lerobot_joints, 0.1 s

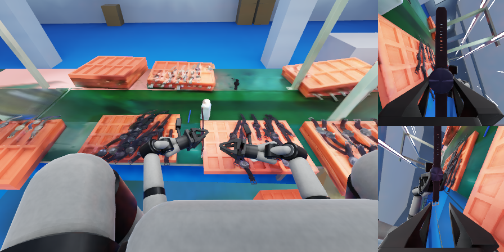R joints 15 23 7 -111 50 67 -49, 451 -77 157, 30 94 -13, 30 -22 -93, 37. L joints 16 -7 8 -108 29 70 -47, 513 -5 170, 45 -89 -4, -27 -18 95, 43. Torso joints 703. Base. Camera 64 58 683, 70 1 -72, 0 -100 -2
{"right_j1.pos": 14.9, "right_j2.pos": 23.0, "right_j3.pos": 7.5, "right_j4.pos": -110.8, "right_j5.pos": 50.2, "right_j6.pos": 67.2, "right_j7.pos": -49.1, "right_grip.pos": 41, "left_j1.pos": 16.1, "left_j2.pos": -7.1, "left_j3.pos": 8.1, "left_j4.pos": -107.7, "left_j5.pos": 29.3, "left_j6.pos": 69.6, "left_j7.pos": -47.0, "left_grip.pos": 48, "t1.pos": 702.8, "forward.pos": 0.0, "left.pos": 0.0, "turn_left.pos": 0.0}

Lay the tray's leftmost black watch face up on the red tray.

{"right_j1.pos": 17.6, "right_j2.pos": 25.1, "right_j3.pos": 10.3, "right_j4.pos": -116.3, "right_j5.pos": 49.2, "right_j6.pos": 69.0, "right_j7.pos": -43.8, "right_grip.pos": 42, "left_j1.pos": 15.0, "left_j2.pos": -7.7, "left_j3.pos": 6.6, "left_j4.pos": -110.2, "left_j5.pos": 25.9, "left_j6.pos": 71.0, "left_j7.pos": -40.8, "left_grip.pos": 36, "t1.pos": 702.8, "forward.pos": 0.0, "left.pos": 0.0, "turn_left.pos": 0.0}
